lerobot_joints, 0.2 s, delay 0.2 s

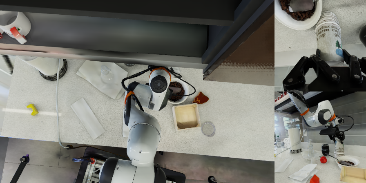R joints 3 6 -3 -132 0 168 -1, 640 -2 162, 49 -1 -87, 1 100 -1, 64. Camera 232 20 1462, 19 5 -98, 27 -96 0
{"j1.pos": 2.6, "j2.pos": 6.1, "j3.pos": -2.6, "j4.pos": -132.4, "j5.pos": 0.3, "j6.pos": 168.1, "j7.pos": -0.6, "grip.pos": 72}

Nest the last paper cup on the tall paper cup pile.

{"j1.pos": 2.2, "j2.pos": 7.1, "j3.pos": -2.1, "j4.pos": -133.4, "j5.pos": 1.7, "j6.pos": 170.2, "j7.pos": -1.4, "grip.pos": 73}
